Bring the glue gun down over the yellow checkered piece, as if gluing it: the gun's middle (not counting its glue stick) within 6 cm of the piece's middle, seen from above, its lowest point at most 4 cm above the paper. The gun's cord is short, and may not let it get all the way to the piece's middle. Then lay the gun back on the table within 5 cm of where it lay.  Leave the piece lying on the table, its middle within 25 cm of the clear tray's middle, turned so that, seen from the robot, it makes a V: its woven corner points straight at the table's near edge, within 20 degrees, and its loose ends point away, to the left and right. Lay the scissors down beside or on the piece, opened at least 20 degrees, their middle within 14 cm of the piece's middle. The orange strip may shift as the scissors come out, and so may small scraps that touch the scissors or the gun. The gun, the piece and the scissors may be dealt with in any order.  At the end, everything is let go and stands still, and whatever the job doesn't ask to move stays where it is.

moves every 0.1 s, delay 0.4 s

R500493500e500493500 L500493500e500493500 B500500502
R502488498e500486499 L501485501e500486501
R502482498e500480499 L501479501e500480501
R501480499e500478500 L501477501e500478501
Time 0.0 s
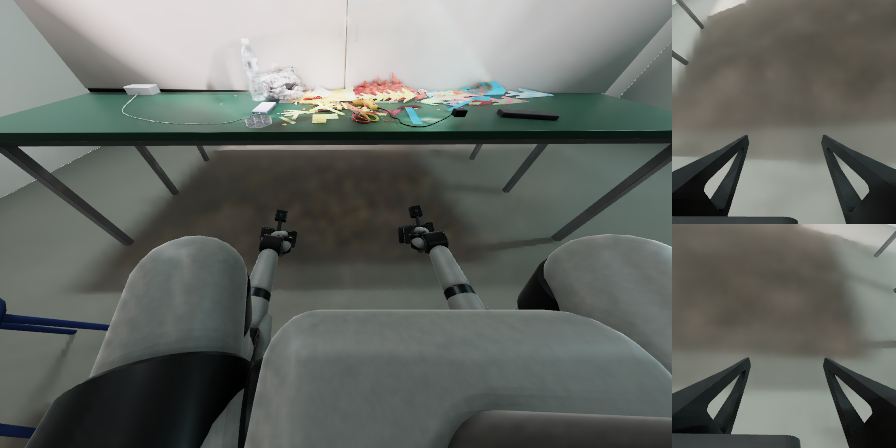C547 R582654388509564576598482503089e574603270 L441657385483566573597524501089e455603268

R501479499e500478500 L501477501e500478501
R502479499e500478500 L501477501e500478501
R502480499e500478500 L501478501e500478500
R501479499e500478500 L501478501e500478500
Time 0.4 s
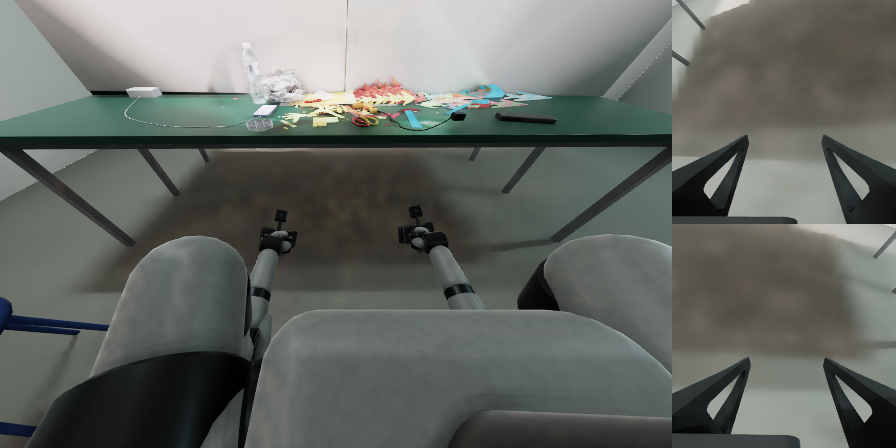C547 R578650386509564576598482504090e571599267 L437653382483566573597524501089e452600265

R501479499e500478500 L500477500e500478500
R501479499e500478500 L500478500e500478500
R502479499e500478500 L500478500e500478500
R502479499e500478500 L500478500e500478500
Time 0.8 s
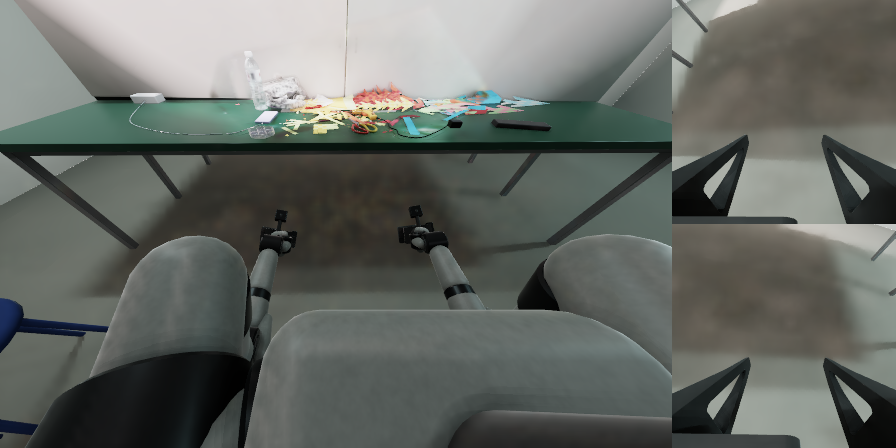C547 R583653387508564576598482505090e578602268 L442656381482566573597524503089e458602264

R501479499e500478500 L500478500e500478500
R501479499e500478500 L500478500e500478500
R501479499e500478500 L500478500e500478500
R501479499e500478500 L500478500e500478500
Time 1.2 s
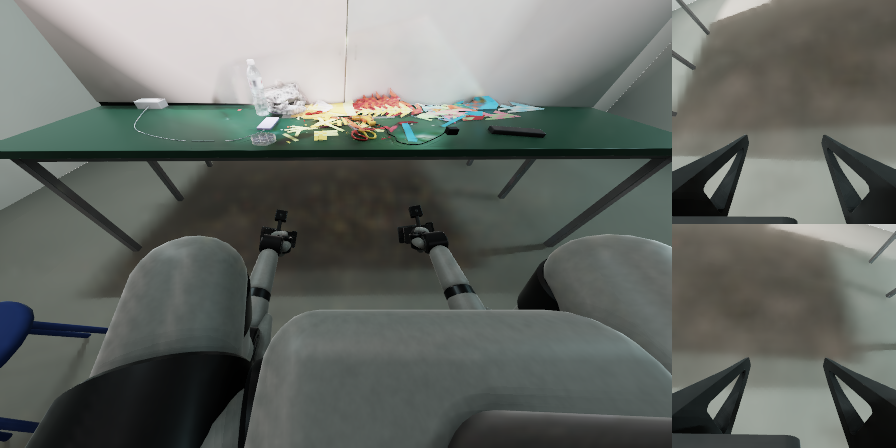C546 R582652386509564576598482503090e574602267 L441655382483566573597524501089e455602266

R501479499e500478500 L500478500e500478500
R501479499e500478500 L500477500e500478500
R501479499e500478500 L500477500e500478500
R501479500e500478500 L500478500e500478500
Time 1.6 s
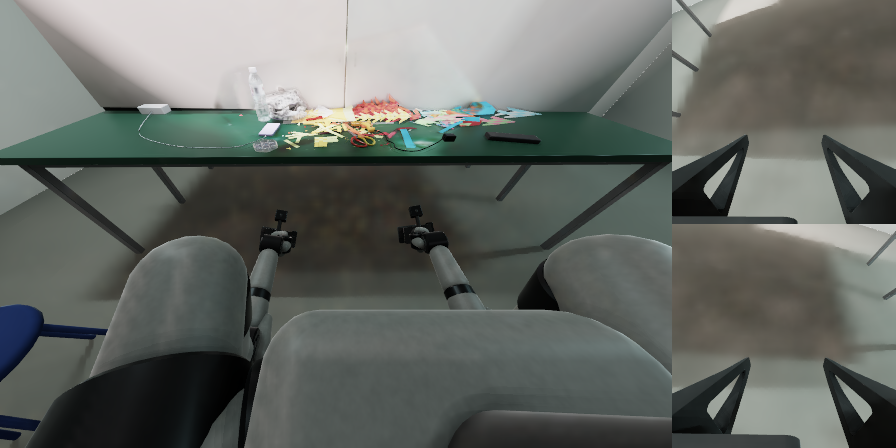C547 R584652390509564576598482503090e576602271 L442655386483566573597524501089e456602270

R501478500e500478500 L500478501e500478501
R501479500e500478500 L500477501e500478501
R501479499e500478500 L500478500e500478500
R500479499e500478500 L500478499e500478500
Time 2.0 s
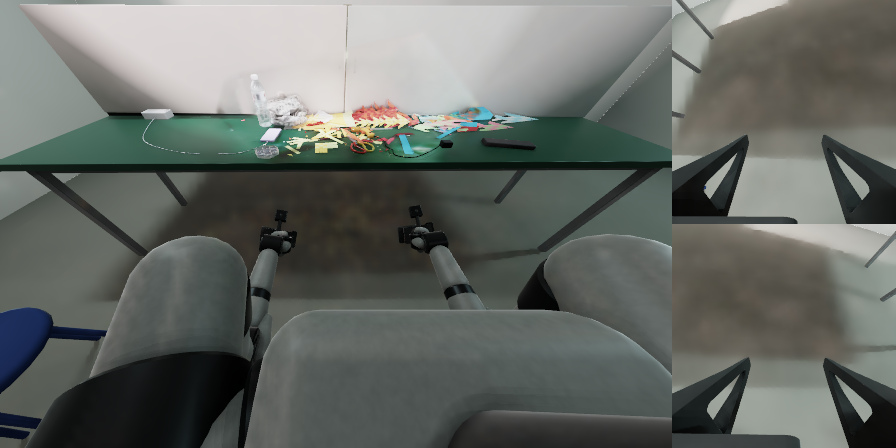C547 R582653385510564576598482503090e574603266 L440656381483566573597524500089e454603265

R500479499e500478500 L500478500e500478500
R501478500e500478500 L500478500e500478500
R501478500e500478500 L500478500e500478500
R500478500e500477500 L500478500e500478500
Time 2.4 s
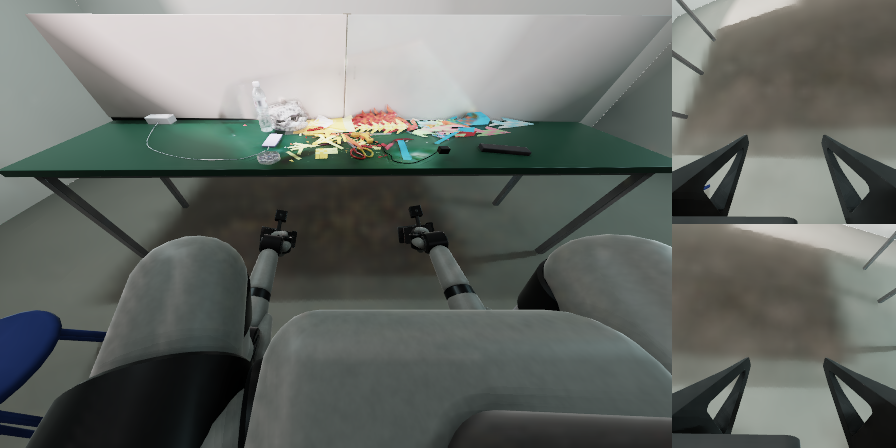C546 R583652387509564576598482504090e576602269 L442655383483566573597524501089e456602267

R500478500e500477500 L500478500e500477500
R500478500e500478500 L500478500e500478500
R500479499e500478500 L500478500e500478500
R500479500e500478500 L500478500e500478500
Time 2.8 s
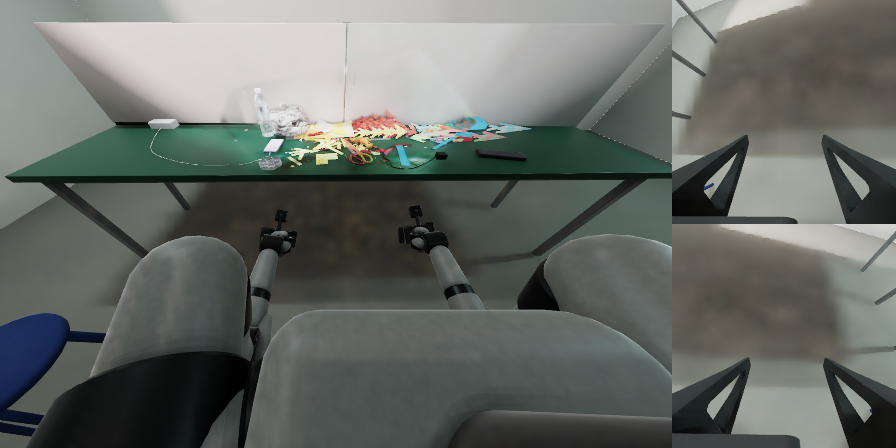C546 R579650390510564576598482503090e570599271 L437653387484566573597524500089e450600271

R501478500e500478500 L500478500e500478500
R501479499e500478500 L500478500e500478500
R501479499e500478500 L500478500e500478500
R501478500e500478500 L500478500e500478500
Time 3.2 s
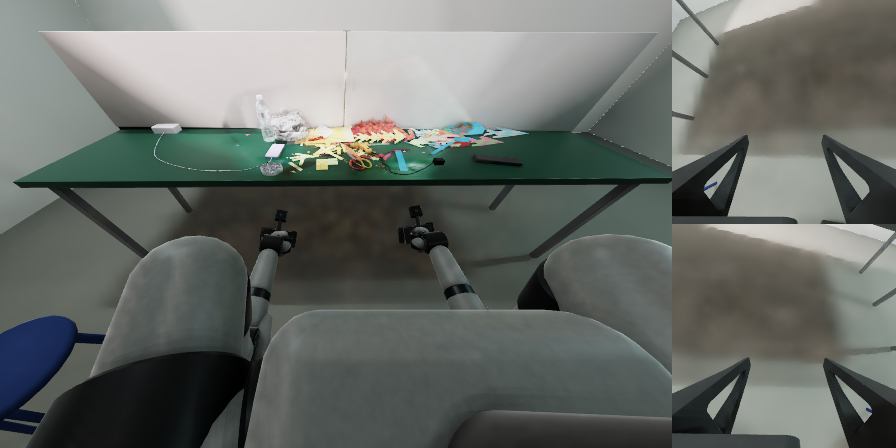C547 R580653385509564576598482504090e574603266 L438656380482566573597524502089e454603264

R500478500e500478500 L500478500e500478500
R500478500e500478500 L500478500e500478500
R500478500e500477500 L500478500e500477500
R500478500e500477500 L500478500e500478500
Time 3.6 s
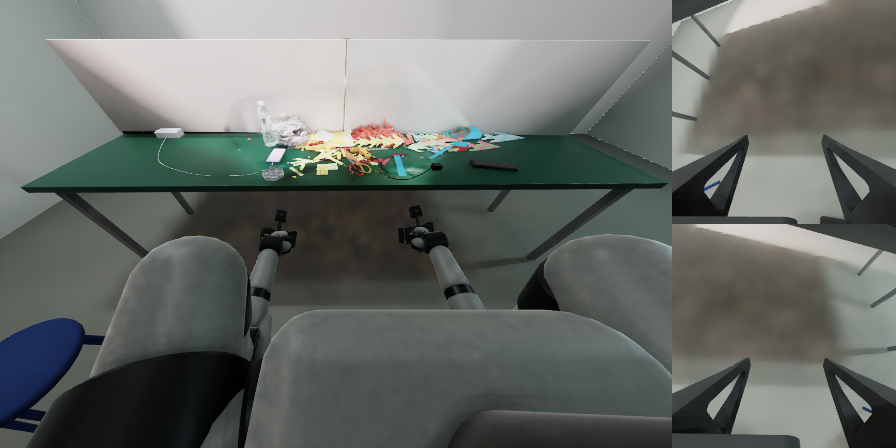C546 R581651387510564576598482503090e573600268 L440654384483566573597524501089e453601267

R500478500e500478500 L500478500e500478500
R501479499e500478500 L500478500e500478500
R501479499e500478500 L500478500e500478500
R500478500e500478500 L500478500e500478500
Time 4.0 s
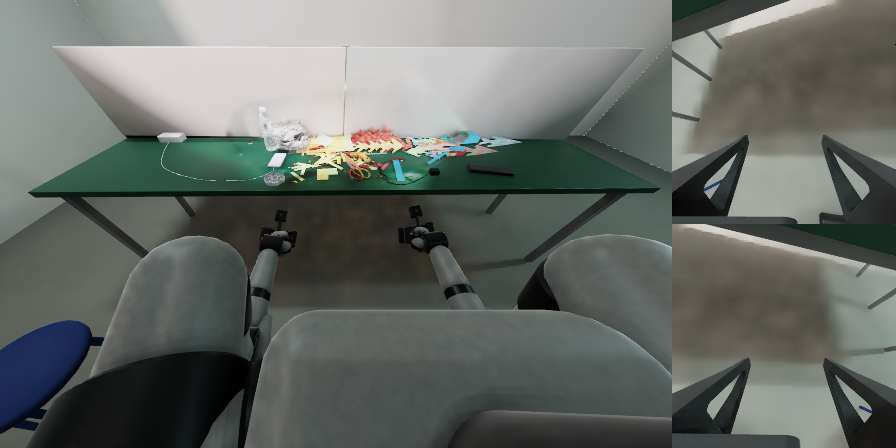C546 R582653386510564576598482503090e574603267 L440656383483566573597524501089e454603266

R500478500e500478500 L500479499e500478500
R500478500e500478500 L500479499e500478500
R500478500e500478500 L500478500e500478500
R500478500e500478500 L500478500e500478500
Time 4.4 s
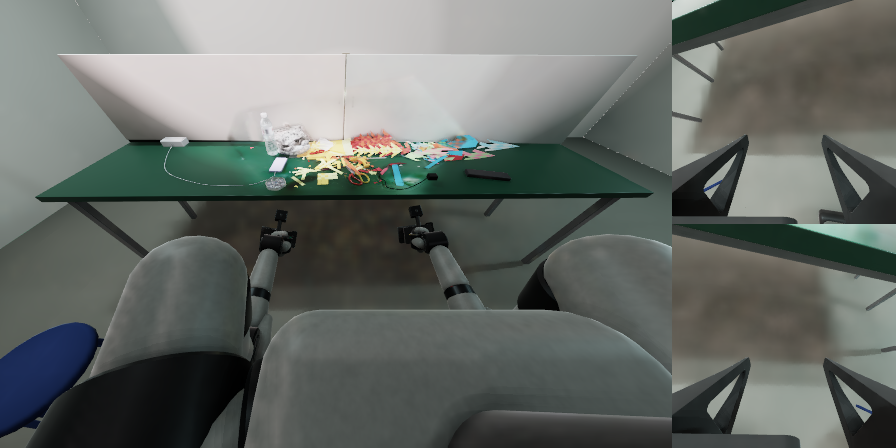C545 R582651390510564576598482503090e573600271 L440654387484566573597524500089e453600271

R501478500e500478500 L500478500e500478500
R501478499e500478500 L500478500e500477500
R500479499e500478500 L500478500e500477500
R500478500e500477500 L500478499e500478500
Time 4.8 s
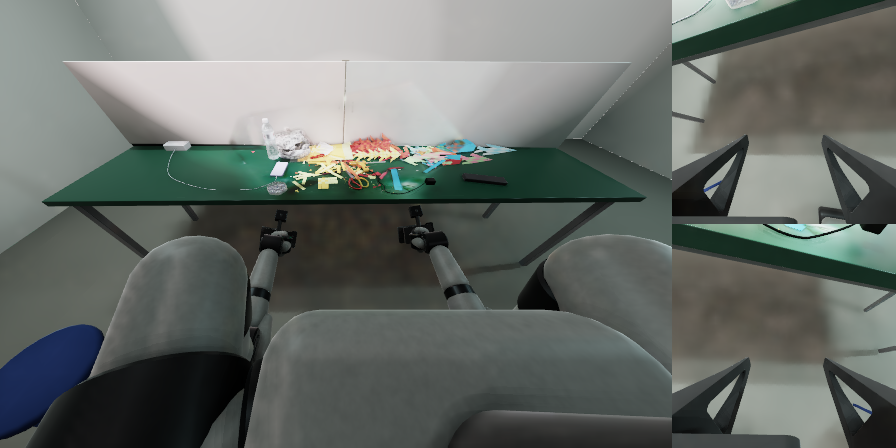C546 R582652388509564576598482504090e575601269 L441655384483566573597524501089e455601268

R501478500e500478500 L500478500e500478500
R500484500e500483500 L500483500e500483500
R500491500e500490500 L500490500e500490500
R501497499e500495500 L501496500e500495500
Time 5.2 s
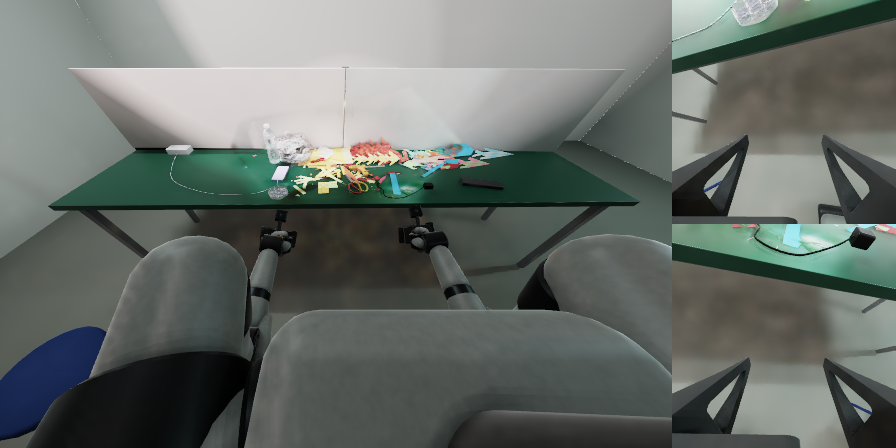C547 R578655388509564576598482504090e572605269 L437658383483566573597524502089e452605267

Re500497500 Le500497500
Re500497500 Le501497500
Re500497500 Le501497500
hold
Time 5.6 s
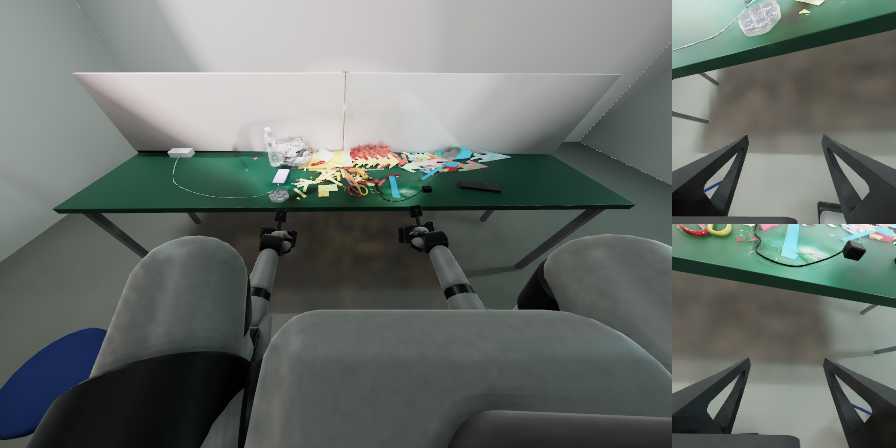C546 R579652385510564576598482502090e570602266 L437655383484567573597524500089e450602266

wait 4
R497495500499499501473 L503498499499503500481
R495491500498498501473 L505497498498507501481
R491482500495496502485 L514496495494516502490
R486475500493494504500 L522497492491522503500
R483466503493492505500 L524493490489529504500
R484464504493492504500 L525489490488533505500
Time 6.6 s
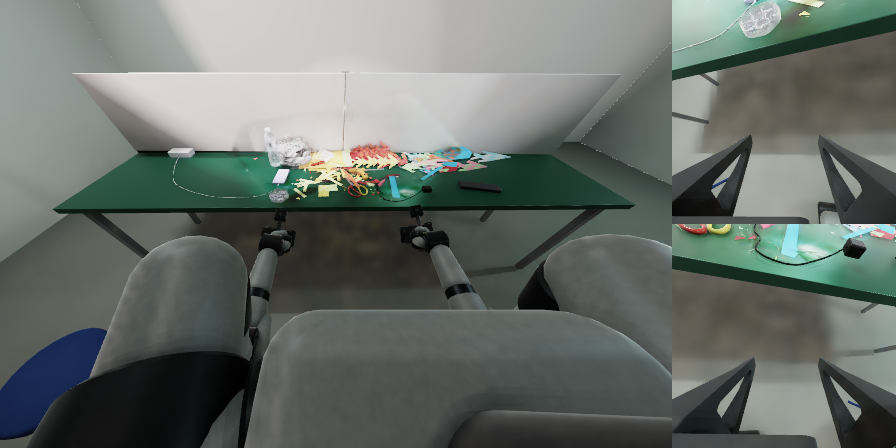C546 R579651385510565575598482503069e571602267 L437654383485567573597524498074e448601266

R484467502492492504500 L524488489488535506500
R483467502492493504500 L523488489488535507500
R485467502493493504500 L522489489488535507500
R484467502493493504500 L522489490488535506500
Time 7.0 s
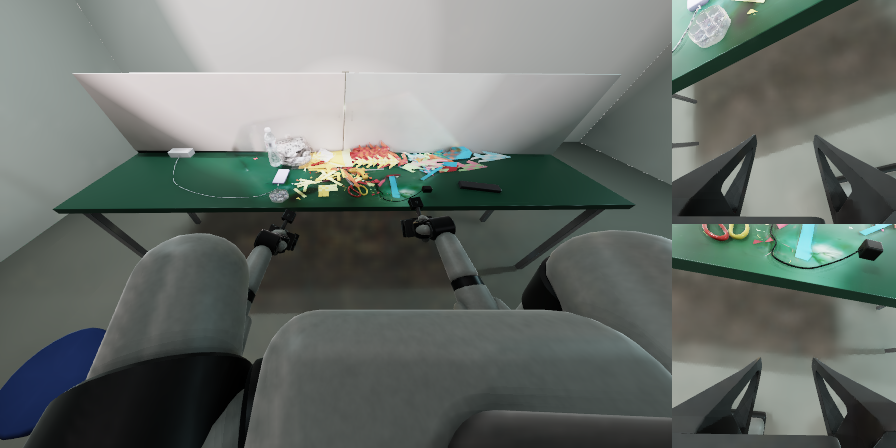C546 R574643384501573568599488512061e574599269 L447654379507576565590523463069e437596266

R489475501495494503500 L520491490488534506500
R492482502497496502500 L520492489488534506500
R496493501 L523492489488535506500
R497498500 L523493490488535506500
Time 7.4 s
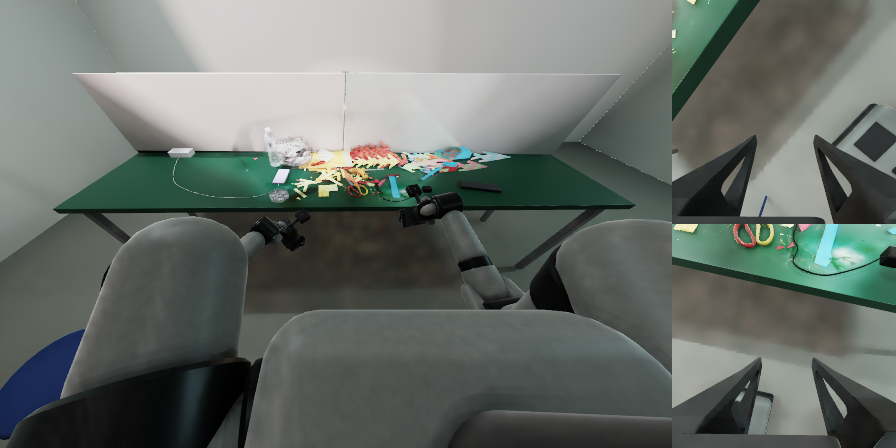C546 R568631383490581558598496522061e578594275 L460650374530586541559517421069e426582273

R498500500 L528493491496535507500
L529494491503536507500
L528497487505537508500
R498500500 L527498487506536508500
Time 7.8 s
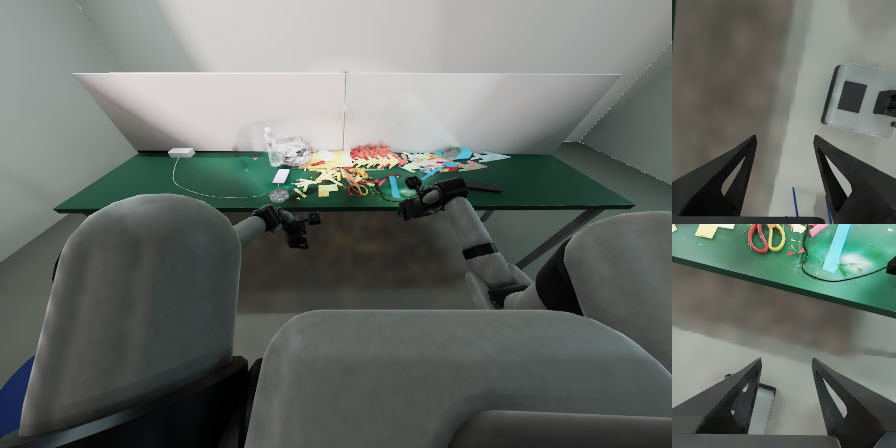C546 R565625384486583555597499526061e580590279 L468648368535593509514504401069e425571282

L526498488506536508500
Re505495501 L525499488506536508500
Re506495501 L525499489506536508500
R504498502 L526499489506536508500
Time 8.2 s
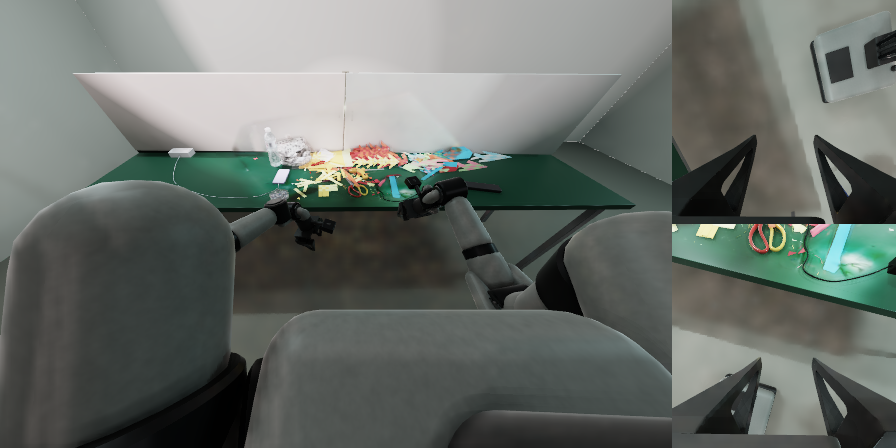C546 R565625384486583555596499526061e580590279 L480646364527596496464506407069e428567288

R504498502 L526500490506536509500
R501499501 L527500490506536509500
L523500491506532507500
L520500492505528506500
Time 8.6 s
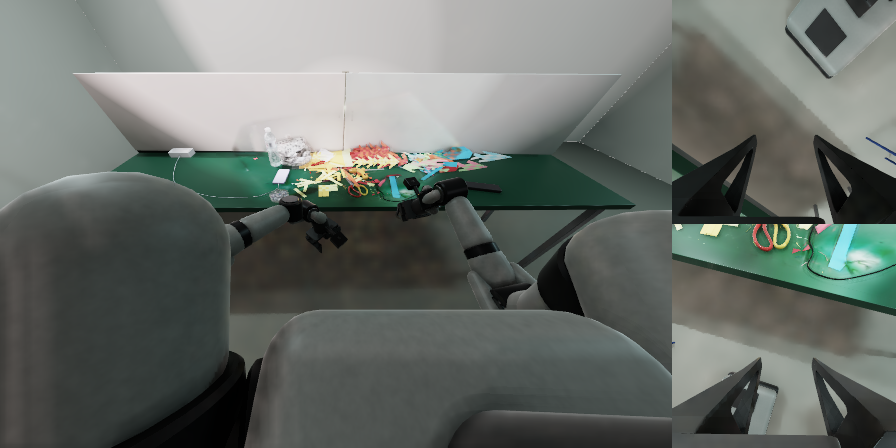C546 R564626383484583553596501527061e581589279 L491645358516599494423509437069e433566292

L512501496503519505500
L508501497502512504500
L503501499502505502500
L500502499
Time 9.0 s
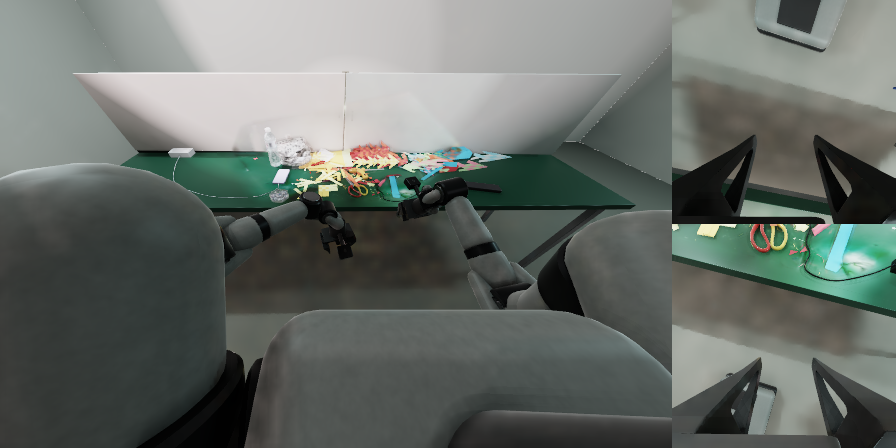C546 R565626383485583554596500527061e581589279 L501645354504600498402504480069e440565297

L498502500
L499502499
L498502499
L498502499
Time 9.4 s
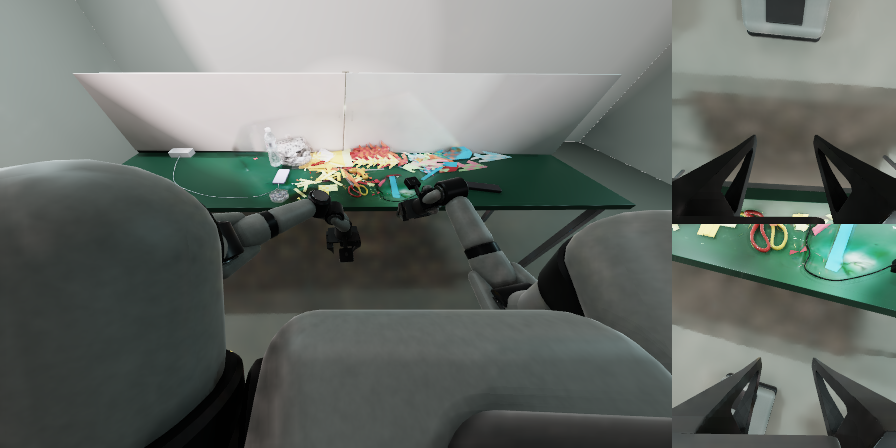C546 R565626383485583554596500527061e582589279 L504645353502600500400502493069e443564299

hold
hold
hold
hold
B505501500
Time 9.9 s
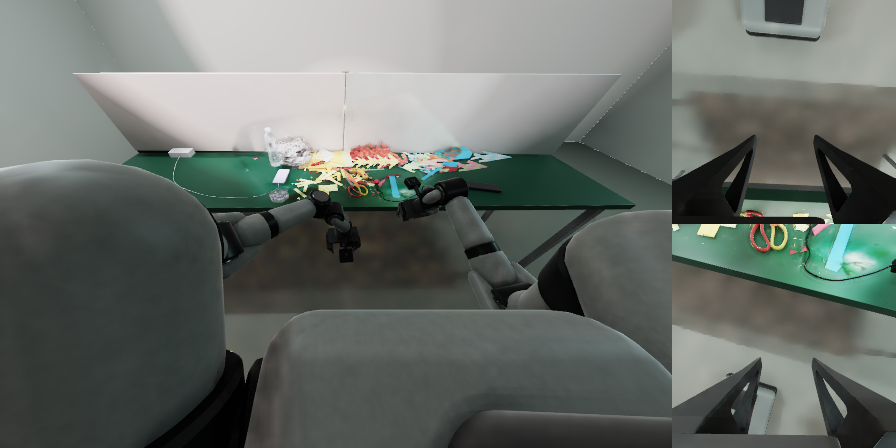C546 R565626383485583554596500527061e582589279 L503646353501600500400501494069e443564299

B510502500
B515503500
B518504500
B519504500
B519504500
B519504500
B519504500
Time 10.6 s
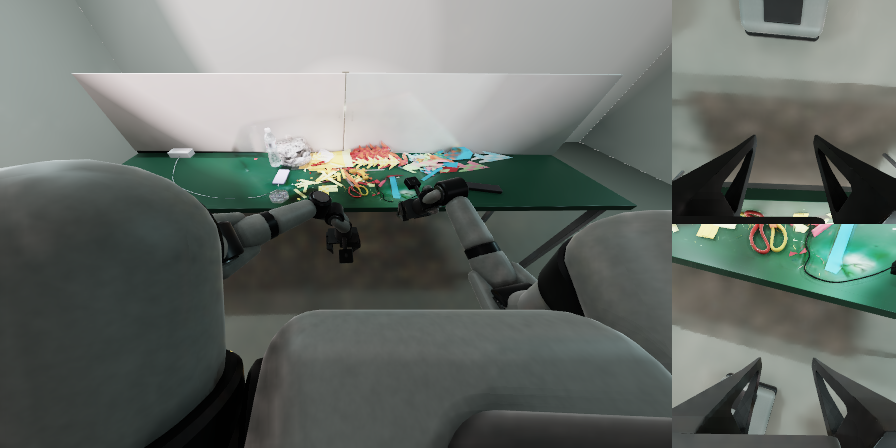C546 R565626384485583554596500527061e581589280 L503646353501600500400501494069e443564299

B519504500
B519504500
B519504500
B519505500
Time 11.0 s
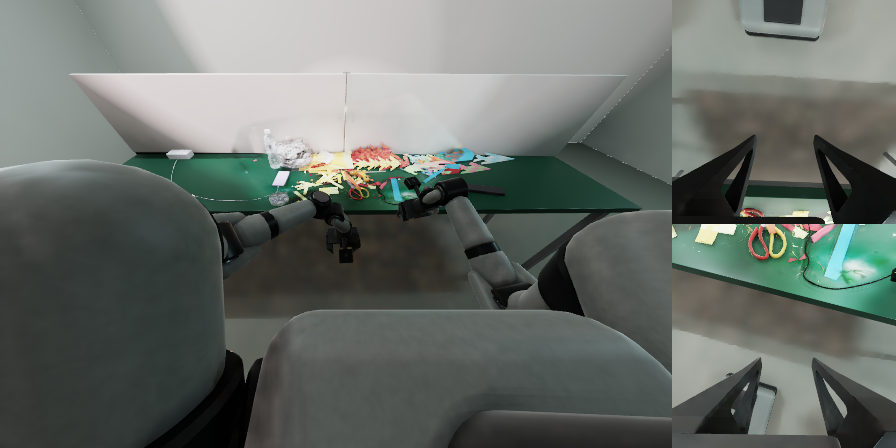C546 R569628384484583554596500528061e587591280 L508648353501600500400501493069e448566298

B519505500
B519505500
B519504500
B519504500
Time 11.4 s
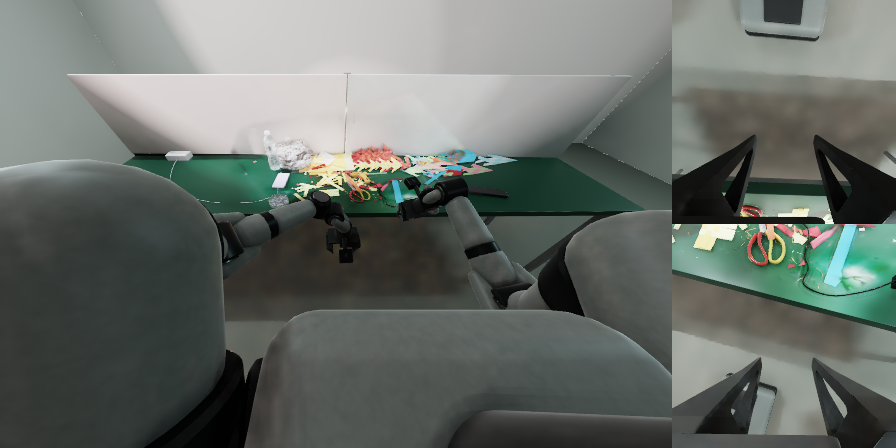C547 R567630386484583554596500529061e586592283 L506650354501600500400501492069e447568299

B519504500
B519504500
B519505500
B519505500
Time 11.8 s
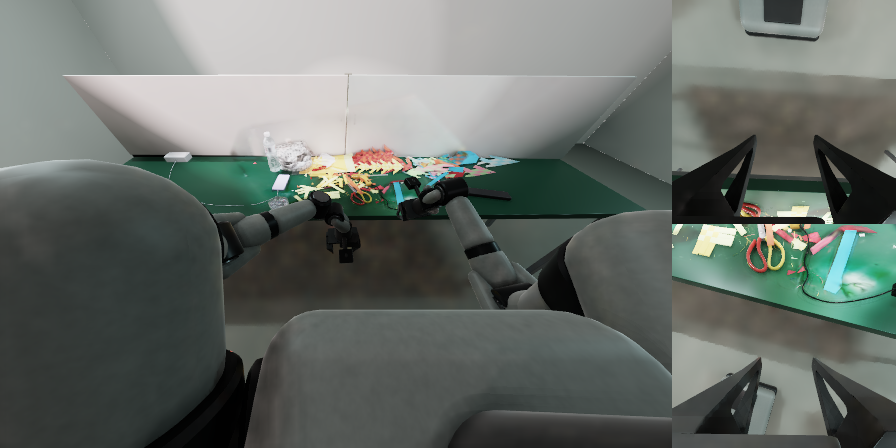C546 R566624386484583554596500528061e584587282 L505644354501600500400501492069e445563298

B519505500
B519504500
B519504500
B519504500
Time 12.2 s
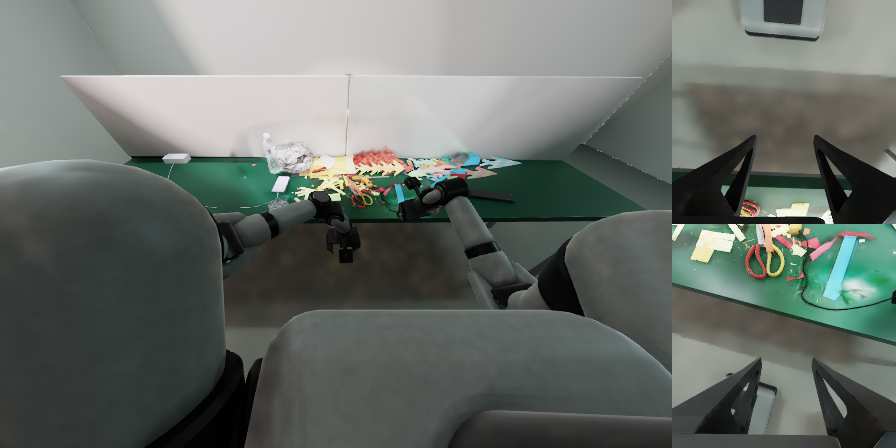C547 R568628385484583554596500528061e587591281 L507648354501600500400501493069e447567299

B519504500
B519505500
B519505500
B519505500
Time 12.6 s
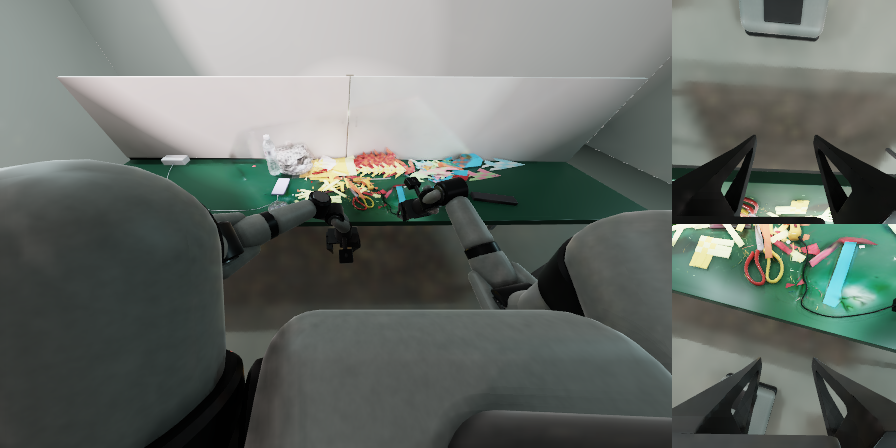C546 R566627384485583554596500527061e584590280 L505647353501600500400501494069e445566299

B519504500
B520504500
B520504500
B519504500
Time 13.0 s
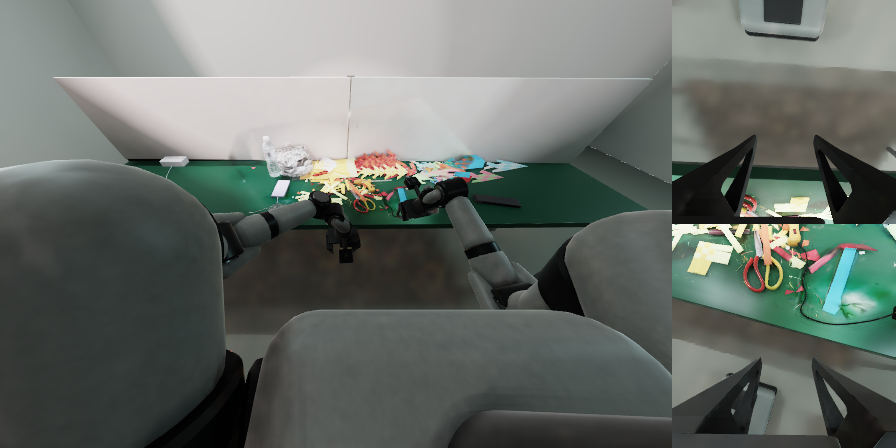C547 R570627383485583554596500527061e587590279 L508647352501600500400501494069e448565298

B519504500
B519504500
B519505500
B519505500
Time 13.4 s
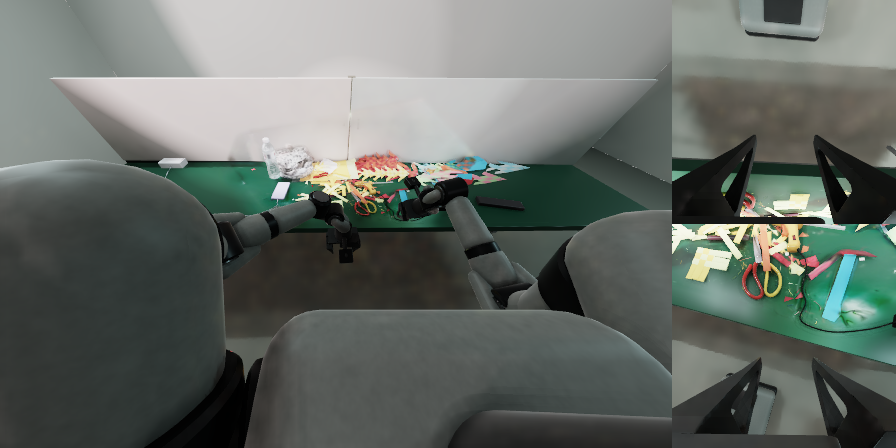C547 R565632385484583554596500529061e584594281 L505652353501600500400501492069e445570297

B519505500
B519504500
B519504500
B519504500
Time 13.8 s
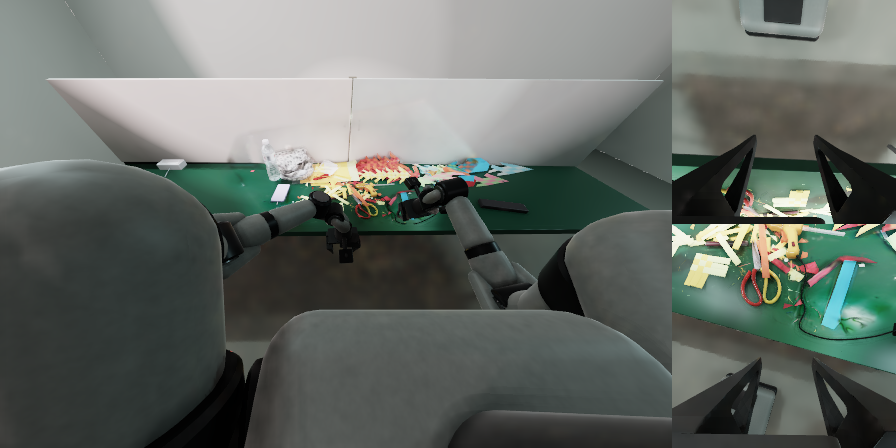C546 R567628386484583554596500528061e585591282 L506648354501600500400501493069e446566299

B519504500
B519505500
B519505500
B519505500
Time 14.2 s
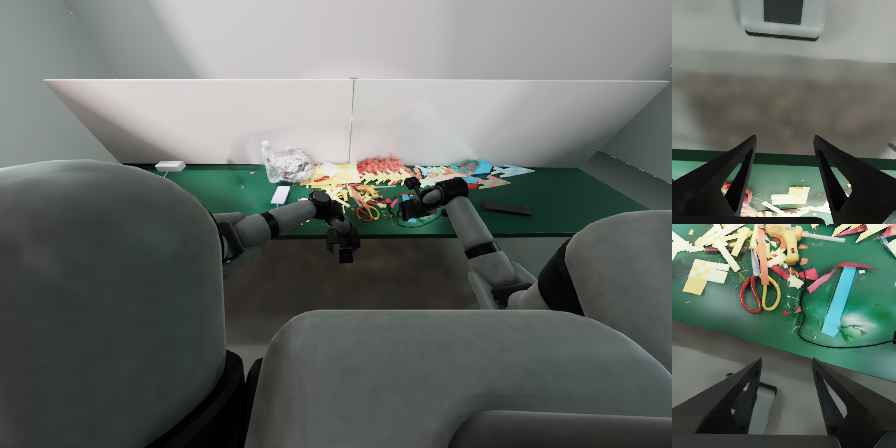C546 R564627386485583554596500527061e580590282 L502647356501600500400501494069e442565302

B519504500
B519504500
B519504500
B519504500
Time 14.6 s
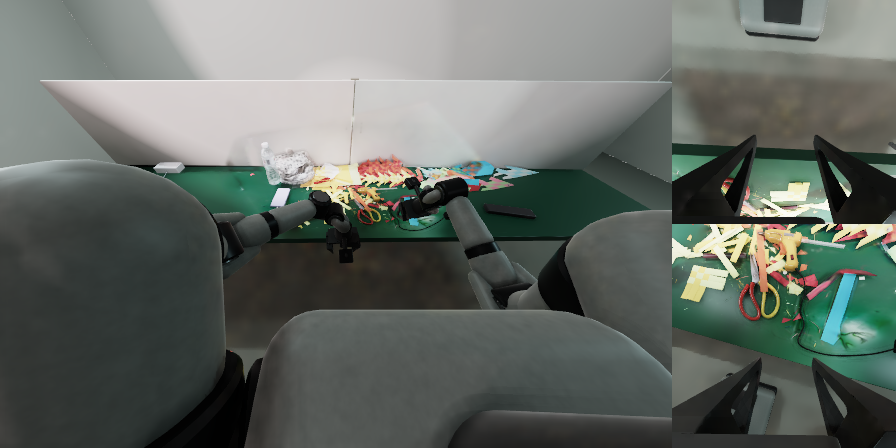C547 R566628384485583554596500527061e584591280 L505648353501600500400501493069e445567298

B519504500
B519504500
B519505500
B519505500
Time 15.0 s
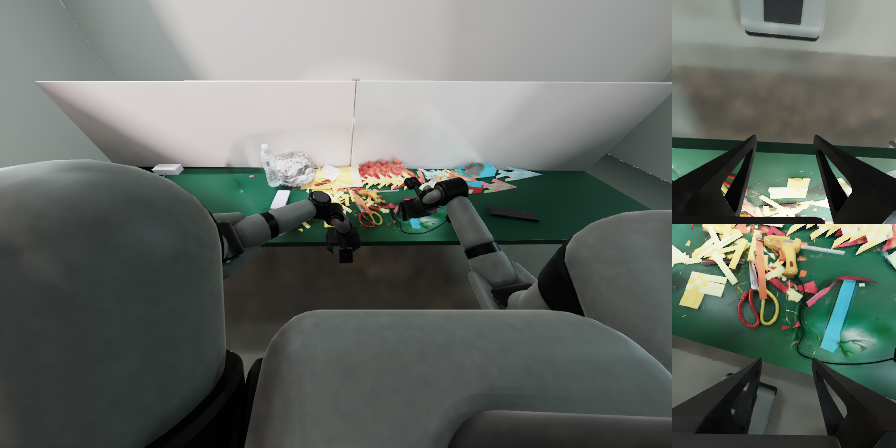C547 R567629382484583554596500528061e585592278 L506649351501600500400501493069e446567296

B520505500
B520504500
B520504500
B519504500
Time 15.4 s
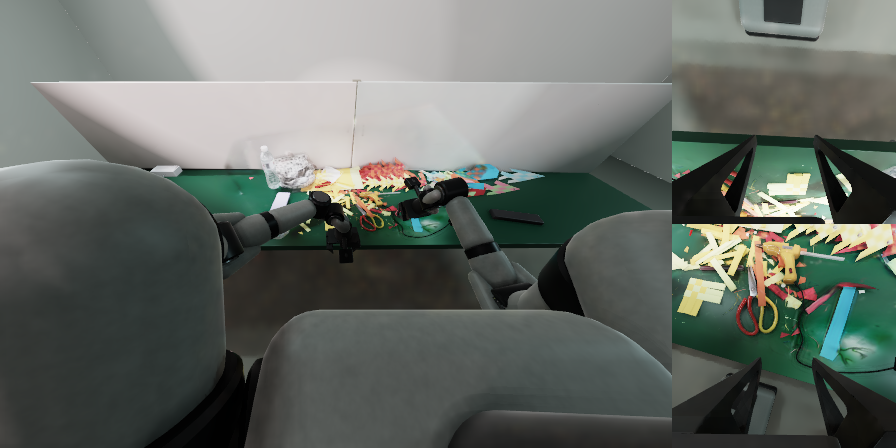C546 R567626387484583554596500528061e586589283 L506646355501600500400501492069e446565300

B519504500
B519505500
B519505500
B519505500
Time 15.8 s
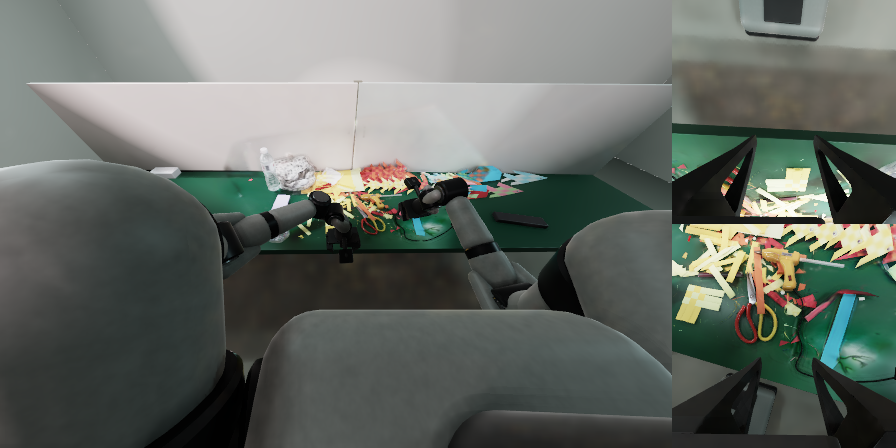C547 R568629385485583554596500527061e586592281 L507649354501600500400501493069e447567299

B519504500
B519504500
B519504500
B519504500
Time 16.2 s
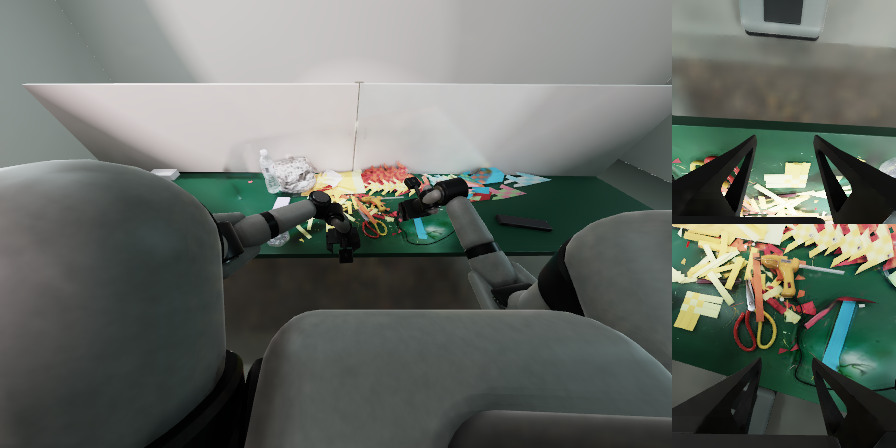C547 R566625384485583554596500528061e584588280 L505645353501600500400501493069e445564298

B519504500
B519505500
B519505500
B519505500
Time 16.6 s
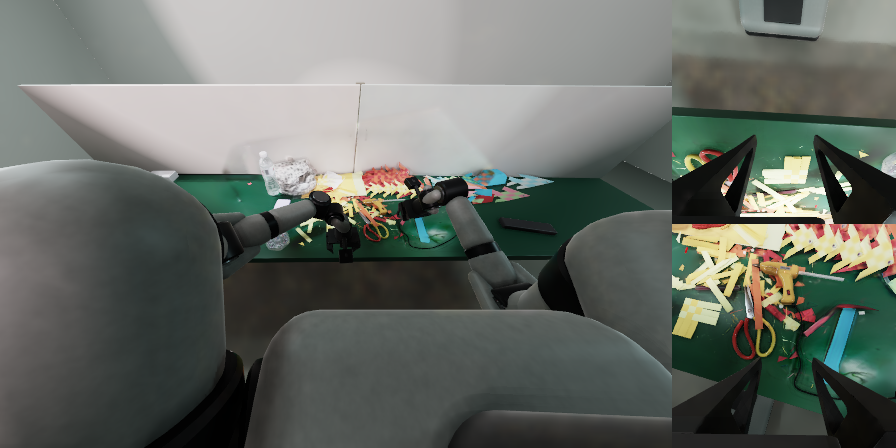C547 R571627388484583554596500528061e589590284 L510647356501600500400501492069e450566301

B519504500
B519504500
B519504500
B519504500
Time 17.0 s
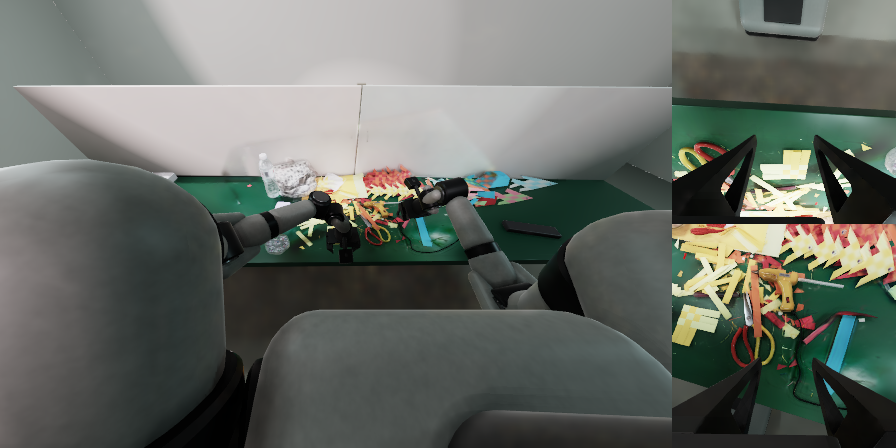C547 R566628385484583554596500528061e585591281 L505648353501600500400501492069e446567298

B519505500
B519505500
B519505500
B519504500
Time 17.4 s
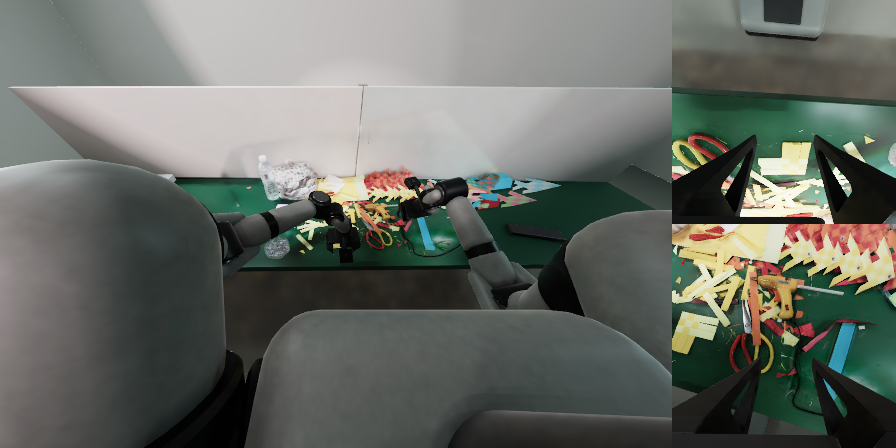C546 R568625386485583554596500528061e586588282 L507645354501600500400501493069e447564300

B519504500
B519504500
B519504500
B519504500
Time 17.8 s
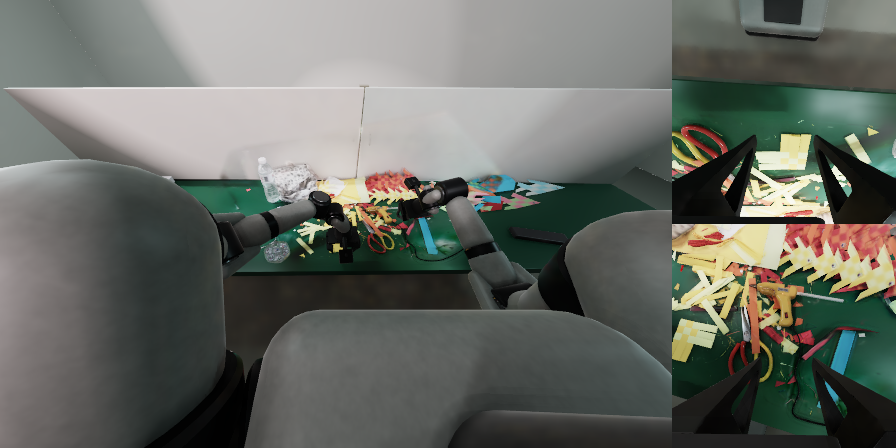C547 R568629384484583554596500528061e587592280 L507649353501600500400501493069e447567298

B519504500
B519505500
B519505500
B519505500
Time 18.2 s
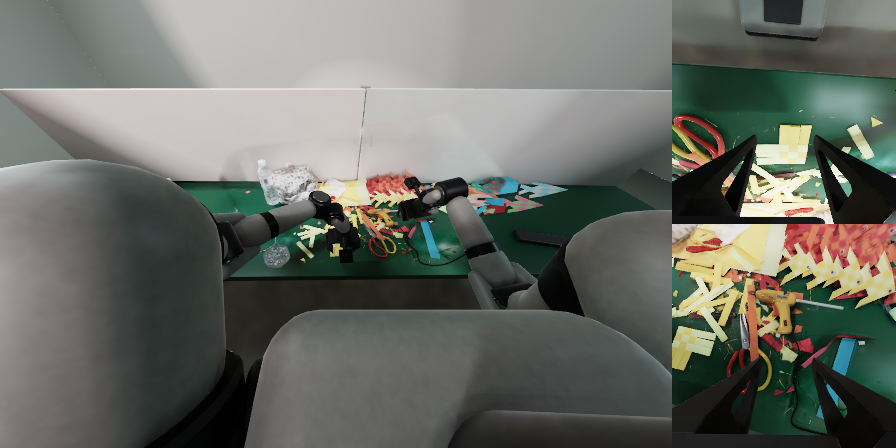C545 R568621384485583554596500527061e586584280 L507641353501600500400501493069e446559298

B519504500
B519504500
B519504500
B520504500
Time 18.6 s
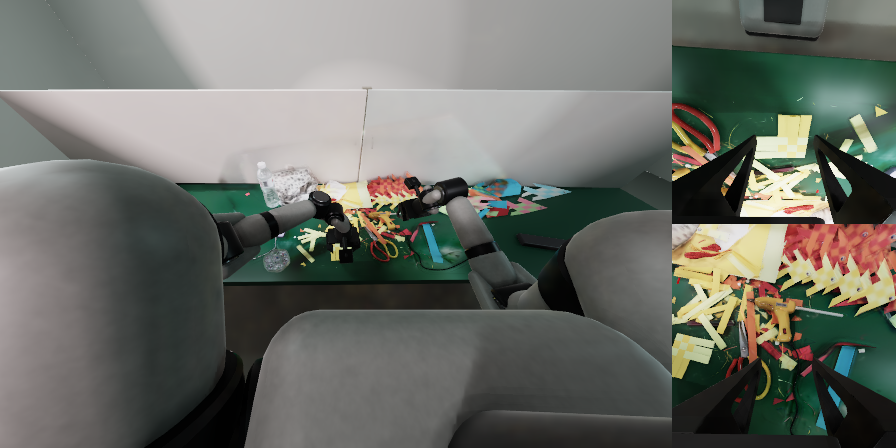C547 R566627384485583554596500527061e583590280 L505647353501600500400501493069e444565298

B520505500
B519505500
B519505500
B519504500
